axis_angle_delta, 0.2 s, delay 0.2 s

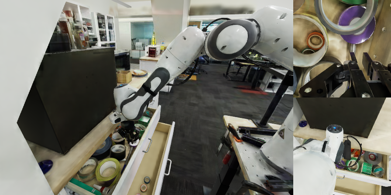R 660 9 -84, -13 5 -99, -98 -13 12, 18. Camera 420 471 469, 27 -85 -45, -95 -32 3

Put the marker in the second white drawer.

position: -0.1 0.3 -3.7; rotation: -0.87 0.43 -0.22 2.3; gripper: 1.8
